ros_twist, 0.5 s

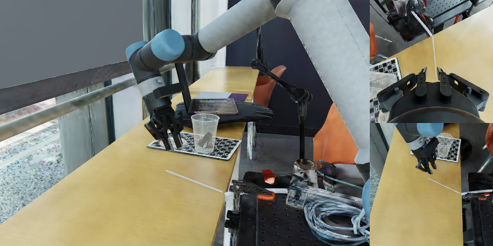R 550 -226 90, -41 18 -89, 48 87 -5, 29. Camera 304 584 415, 24 -92 -30, -97 -25 0

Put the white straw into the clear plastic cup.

twist: {linear: {x: 0.002, y: 0.010, z: -0.004}, angular: {x: 0.05, y: 0.01, z: 0.06}}
gripper: {position: 0.029}
